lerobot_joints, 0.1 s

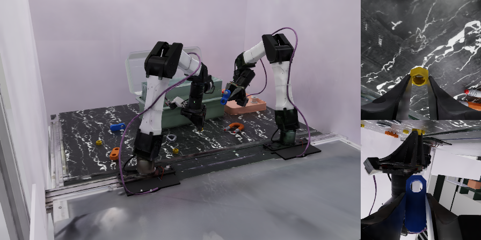R joints 0 108 78 -82 -48 47, 260 -162 150, -25 74 -63, -87 -46 -19, 26. L joints -55 108 79 -59 -10 -108, 207 2 56, 16 6 -98, 79 -60 9, 21. Camera -919 553 583, 86 -35 -37, -38 -93 0
{"right_j1.pos": -0.1, "right_j2.pos": 107.8, "right_j3.pos": 77.8, "right_j4.pos": -81.8, "right_j5.pos": -48.1, "right_j6.pos": 46.9, "right_grip.pos": 28, "left_j1.pos": -55.0, "left_j2.pos": 107.7, "left_j3.pos": 79.2, "left_j4.pos": -59.0, "left_j5.pos": -9.6, "left_j6.pos": -108.3, "left_grip.pos": 24}

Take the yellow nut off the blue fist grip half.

{"right_j1.pos": -0.1, "right_j2.pos": 107.8, "right_j3.pos": 77.8, "right_j4.pos": -81.8, "right_j5.pos": -48.1, "right_j6.pos": 46.9, "right_grip.pos": 0, "left_j1.pos": -54.4, "left_j2.pos": 111.6, "left_j3.pos": 77.9, "left_j4.pos": -59.9, "left_j5.pos": -8.7, "left_j6.pos": -108.8, "left_grip.pos": 0}
